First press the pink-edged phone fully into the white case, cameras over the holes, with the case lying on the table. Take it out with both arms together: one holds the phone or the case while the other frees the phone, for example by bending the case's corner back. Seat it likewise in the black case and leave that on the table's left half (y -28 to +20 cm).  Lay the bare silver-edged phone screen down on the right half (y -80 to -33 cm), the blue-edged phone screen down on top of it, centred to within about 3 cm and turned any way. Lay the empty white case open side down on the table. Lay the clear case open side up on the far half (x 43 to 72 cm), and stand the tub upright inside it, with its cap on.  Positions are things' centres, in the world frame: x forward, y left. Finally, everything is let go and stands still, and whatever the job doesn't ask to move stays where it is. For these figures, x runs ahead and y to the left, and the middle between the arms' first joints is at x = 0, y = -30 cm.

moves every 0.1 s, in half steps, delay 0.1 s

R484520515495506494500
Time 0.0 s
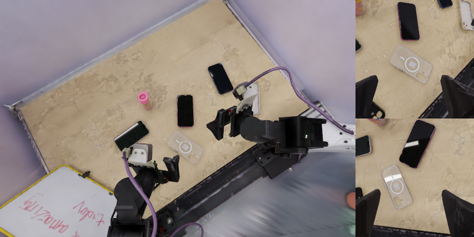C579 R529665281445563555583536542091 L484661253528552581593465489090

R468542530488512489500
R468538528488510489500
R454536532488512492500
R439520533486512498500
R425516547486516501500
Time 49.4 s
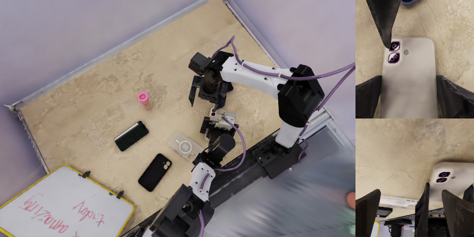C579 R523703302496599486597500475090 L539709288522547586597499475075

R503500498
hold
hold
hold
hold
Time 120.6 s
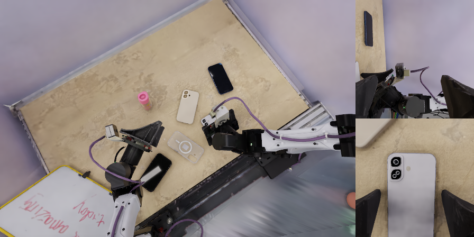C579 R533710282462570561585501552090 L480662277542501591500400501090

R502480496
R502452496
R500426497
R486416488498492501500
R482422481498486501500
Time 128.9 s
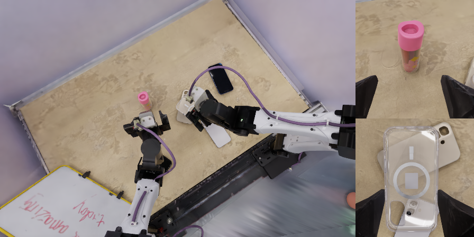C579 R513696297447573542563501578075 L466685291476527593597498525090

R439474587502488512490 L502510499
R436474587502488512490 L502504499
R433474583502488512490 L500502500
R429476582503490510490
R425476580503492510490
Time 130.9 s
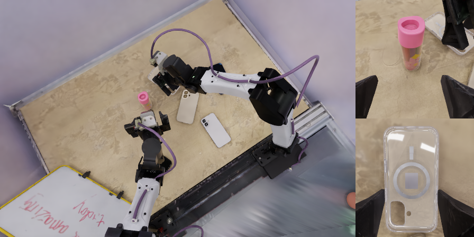C579 R482707333445573541560501580075 L466686291476528593597500525090

R487500510502496509490
R492502509501496507490
R492502509501496507490
R493504508501496507490
R495508507499496506490
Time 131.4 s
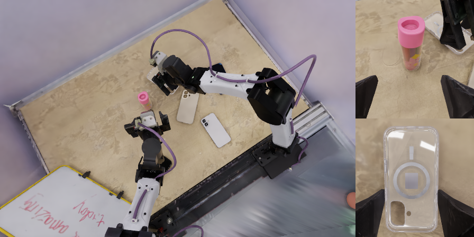C579 R481707333444571542560501580075 L466686291476528593597500525090

R495510507499496506490
R495508507499496506490
R497504505499496506490
R497502505499496506490
R497500505499496506490
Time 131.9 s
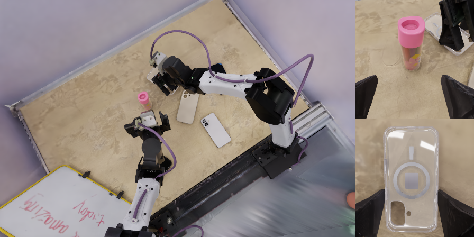C579 R481709333444571542560501580075 L466686291476528593597500525090

R497500505499496506490
R497500505
R498500504
hold
hold
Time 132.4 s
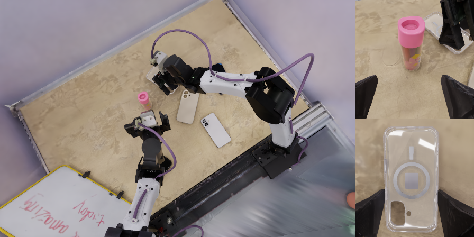C579 R481709334441570541559503581075 L466686291476528593597500525090

hold
hold
hold
R502500499500502500516 L498510514
R502500499500502500516 L495520529
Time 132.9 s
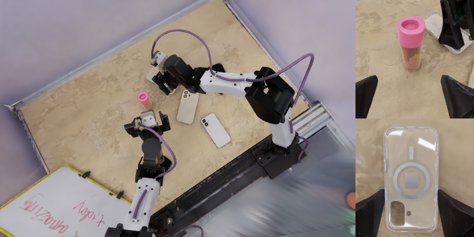C579 R480709334441570540559503581076 L466686291476528593597500525090

R502500499500502500514 L490530549
L485530565
R500486500 L477524574507500499500
R500476500 L477522580508500501500
R500450500 L481514566508500501500
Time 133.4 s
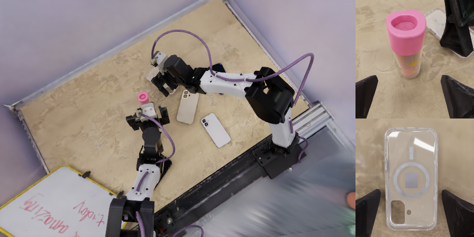C579 R481709334441570540559503581090 L464696302476531592597500526090

R502424499 L487506554508502501500
R513402500500506500500 L492496535508502501500
R524378504501514504500 L491488525507502502500
R549382507503520508500 L492486516507500502500
R574400513505526506500 L493486511
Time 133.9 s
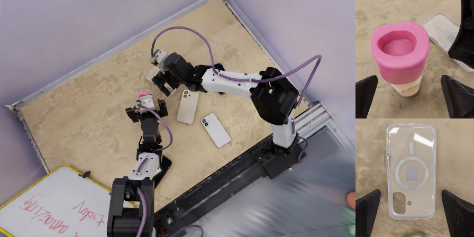C579 R483703333443572539560503580090 L463699308476530592597500525090

R592432513504528505500 L492488509
R605464514501530502500 L492490506
R604476512501530502500 L492490506
R595474514502530503500 L494490505
R591464518508530507500 L495492504503500500460
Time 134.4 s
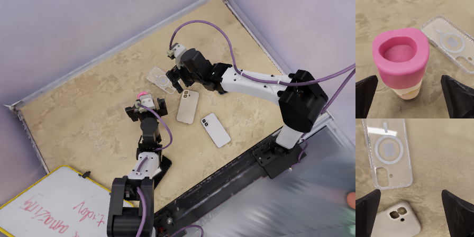C579 R500697333449573546570503572090 L463698309476528593597500525090

R586458521509530508500 L498496501500500500460
R586460521509528508500 L500500500500500500460
R589462522509530508500 L500500500500500500472
R590466520509530508500 L502502499500500500477
R591470518508528507500 L502502499500500500486
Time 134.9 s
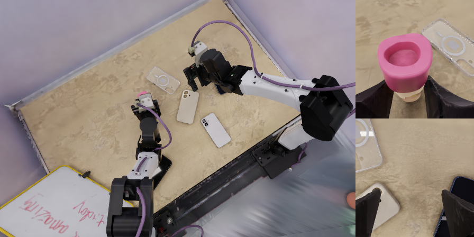C579 R517696335456572554580503561090 L462698309476527593597500525040

R591474518508528507500 L500502500500500500486
R591476518508528507500 L500502500500500500486
R589482516508528507500
R581500512509528505500 L502494499
R574518510509530505500 L502488499
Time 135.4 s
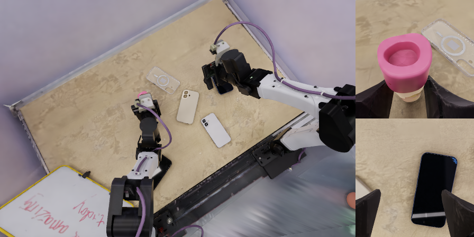C579 R537697336465571561588503547090 L462698309476527593597500525040

R563526509509528505500 L502484499
R540524512509520505500 L502464499
R518512519511514507500 L502442499
R500502523511510507500 L508422514500502500490
R498508520509508505500 L518402529502504499490
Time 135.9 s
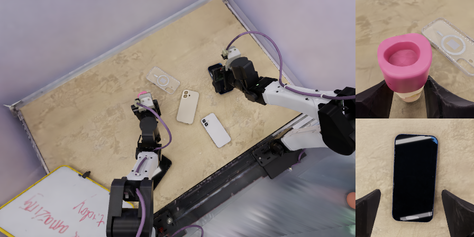C579 R544704335470570564592503539090 L462697309476529593597501525040

R503510513504508502500 L532406556504506499490
R506506508504508502500 L543428568504508499490
R505496509503508500500 L553456570500508500490
R505494509504508502500 L562486571494510499490
R506496508503506500500 L560512570490508500490
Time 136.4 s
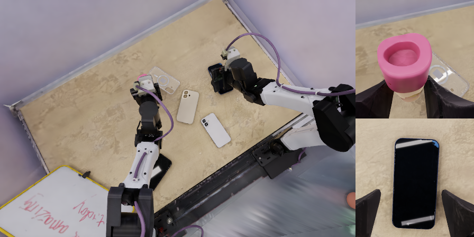C579 R544706336469569566592504539090 L468680324479522595598498522040

R506494508503506500500 L556518568487508500490
R505496506 L552524566490506500490
R505498503 L551526561493506501490
R502498503 L545532551494506499490
L535532531493506501490
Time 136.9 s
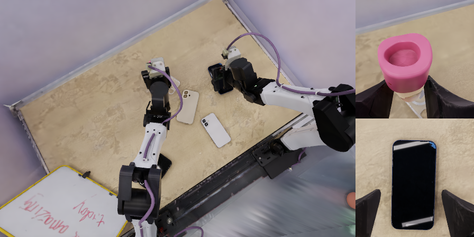C579 R544705337471568567593504537090 L475684337483525595598499518040

L524532514494504499490
L515526503
L514518502
L514516502
L514510502
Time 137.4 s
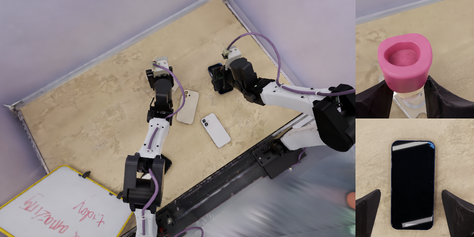C579 R544705337471568567593504536090 L477693340484530594599501517040

L512502503
L514500502
L514502502
L513504500
L513506500
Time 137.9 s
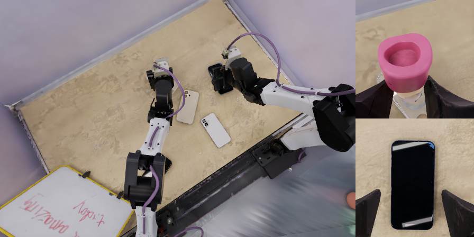C579 R544705337471568567593504536090 L477695340484529594599501517039

L513506497
L513506497
L513504497
L513502497
L512502496
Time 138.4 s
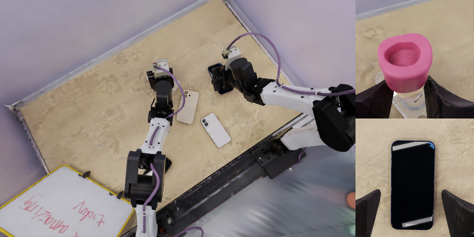C579 R544705337471568567593504536090 L477696341484528595599500517039

L512502496
L512500496
L512500496
L512502496
L511504494
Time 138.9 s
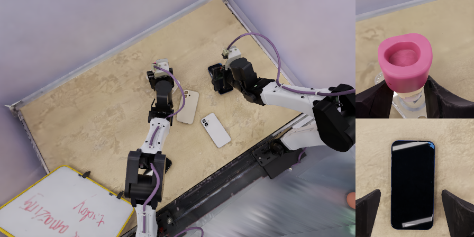C579 R544705337471568567593504536090 L478696341484527595599500517039

L506504495
hold
hold
L497496500
L498496501
L497496500
L498496501
L498496501
L498496501
L498496501
L498496501
L498496501
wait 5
R503510498496500498500 L500498500500500500540
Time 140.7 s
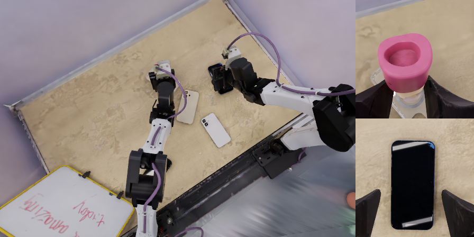C579 R544705337471568567593504536090 L479697340485528595599500516039

R505522493495500497500 L500498500500500500540
R507528492493500495500 L500498500500500500540
R507534489492500493500 L500498500500500500514
R505532491492500493500 L500498500500500500510
R507526492493500495500 L500500500500500500505
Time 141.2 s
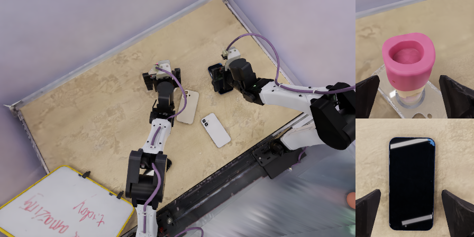C579 R545708336473570566593503536090 L479696340485527595599500516089

R505520493495500497500 L501492489
R503514495 L503486478
R503512495 L507472451
R503512495 L511452430
R503512495 L513444446
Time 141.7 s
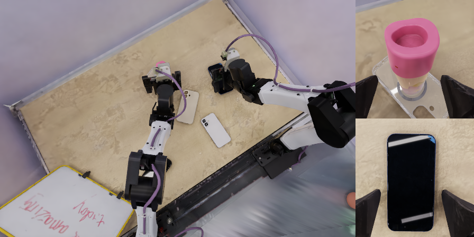C579 R545709336473571565593503536090 L479698334485531594599501516090

R502510496 L517428448507500499500
R502508496 L516434444507498499500
R500504497 L513452423
R499500498500500500468 L508462433500498490500
R499500498500500500468 L501466453502500480500
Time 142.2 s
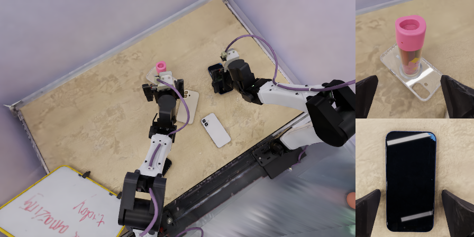C579 R545710336474572564593502536082 L482686323487528595599499514090

R499500498500500500476 L495474461500502467500
R500500497500500500487 L496486460496508457500
R499492498500500500487 L492488455494510451500
R499484498500500500487 L493486452493510447500
R499462498 L497486451494512444500
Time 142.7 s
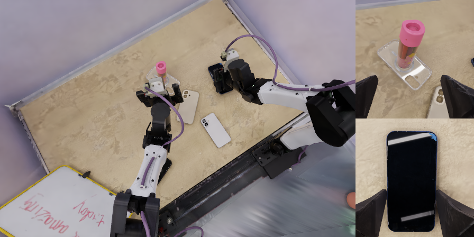C579 R545710336473572564593502536072 L480679317494527596596476513090

R499440498 L503492449494514444500
R496422495497500510490 L505496448491516443500
R489410496496498521490 L505496448491516443500
R473402486492498535490 L506492449492516442500
R463404473485496542490 L506488449494516444500
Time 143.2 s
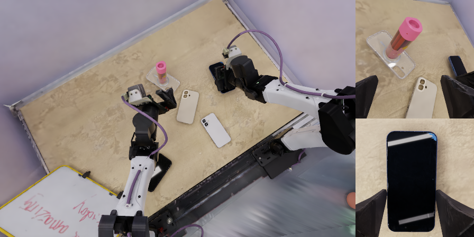C579 R545703335471573562593506536072 L478675310506527596585449508090

R447410455480494549490 L506486449495516443500
R435416444477492551490 L506482449497516441500
R429422436477494554490 L505476452500516442500
R424426433475494556490 L505472452500516442500
R420426431476494557490 L505468452502516442500
